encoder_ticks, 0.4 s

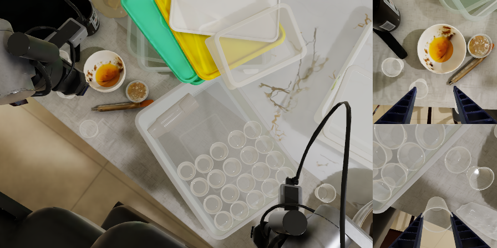R joints -46 -69 48 -142 -73 96 -33, 198 -211 101, -1 0 -100, 38 -93 0, 41. L joints 9 74 11 -136 66 84 55, 278 345 125, 28 -2 -96, -7 -100 0, 56. Camera 194 7 965, 14 8 -99, 51 -86 0
1528,1265,2590,430,1215,3135,1677,41,2148,2891,2177,496,2805,3007,2673,56

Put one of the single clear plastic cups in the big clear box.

1292,1493,2696,581,1171,3201,1638,38,2251,2815,2248,629,2724,2896,2744,55
